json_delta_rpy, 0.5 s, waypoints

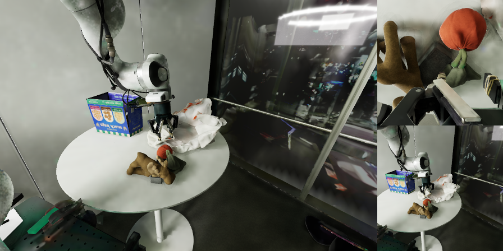R 566 12 135, -12 -17 -98, 84 -55 -1, 50. Camera 36 -313 500, 83 34 -44, 39 -92 4

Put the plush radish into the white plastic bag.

{"arm": {"position": {"x": -2.4, "y": -11.4, "z": -84.9}, "rotation": {"roll": 0.3, "pitch": -0.5, "yaw": 1.4}, "grip": 0.60}}
